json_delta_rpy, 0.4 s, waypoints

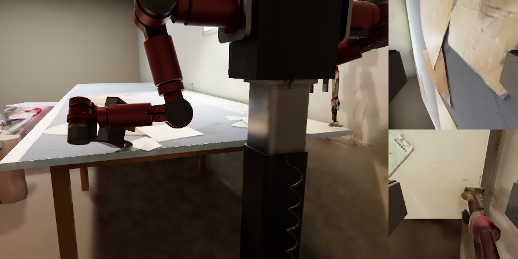R 298 -434 169, -3 -3 -100, 3 -100 3, 78. L 210 465 50, 70 -54 -47, -36 29 -88, 78. Camera -811 572 273, 92 -32 -21, -32 -95 0

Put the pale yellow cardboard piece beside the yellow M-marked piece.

{"right": {"grip": 0.98}, "left": {"position": {"x": -13.8, "y": 2.9, "z": -0.8}, "rotation": {"roll": 0.0, "pitch": 0.3, "yaw": 0.0}}}
